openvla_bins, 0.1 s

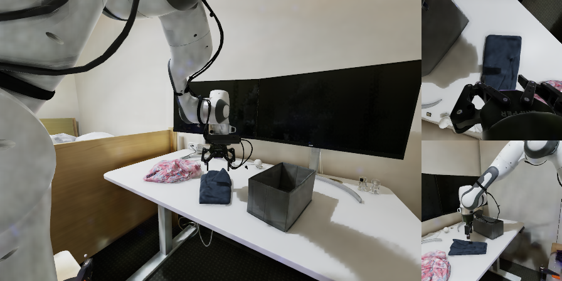R 32 137 739, -1 98 20, -100 -1 -3, 89. Camera 374, 2 -98 -19

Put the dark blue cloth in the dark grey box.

128 130 129 128 127 128 255
